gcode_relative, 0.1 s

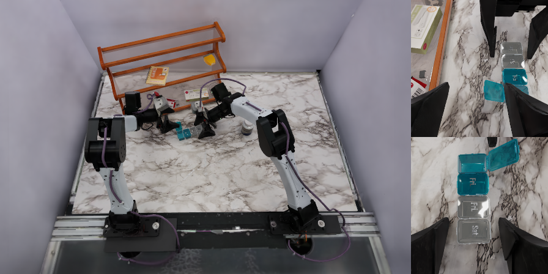R 407 63 22, -23 83 -50, 96 27 1, 68. L 438 163 71, 30 -92 -26, -95 -30 -2, 75. Camera -155 47 962, 49 -2 -87, -1 -100 1

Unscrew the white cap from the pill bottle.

T1 G91 G1 X0.9 Y-2.3 Z8.8 A-0.1 B0.0 C-0.4 S68.3
T2 G91 G1 X-3.9 Y2.0 Z7.7 A0.0 B-1.0 C-0.4 S75.8
